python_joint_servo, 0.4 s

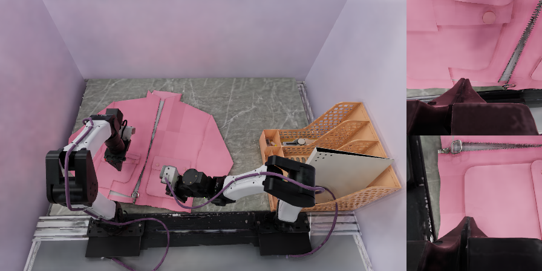R joints 75 99 41 30 -3 -1, 110 120 69, 19 86 -47, 98 -22 -1, 0. L joints 0 88 57 -60 -1 9, 212 310 76, -2 1 -100, -16 -99 -1, 0. Camera -183 16 968, 51 -3 -86, -2 -100 2
right.servo_j([1.304, 1.734, 0.707, 0.525, -0.052, -0.013])
right.gripper.move(0.000)
left.servo_j([-0.001, 1.542, 0.990, -1.047, -0.015, 0.150])
left.gripper.move(0.000)

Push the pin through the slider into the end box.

right.servo_j([1.319, 1.762, 0.762, 0.548, -0.088, -0.042])
left.servo_j([-0.002, 1.547, 1.001, -1.049, -0.012, 0.144])
